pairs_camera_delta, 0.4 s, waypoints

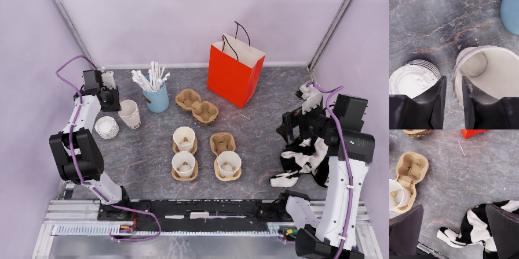R 302 -21 748, -38 -35 86, 87 -45 21, 85. L -332 -93 1011, 5 -10 99, 100 -7 -6, 20. Camera 953, -3 -49 -87

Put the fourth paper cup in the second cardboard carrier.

R: position x=+0 y=+0 z=+0 grip=+1 | L: position x=+0 y=+0 z=+0 rotation rx=+0.0 ry=+0.0 rz=+0.0 grip=-19
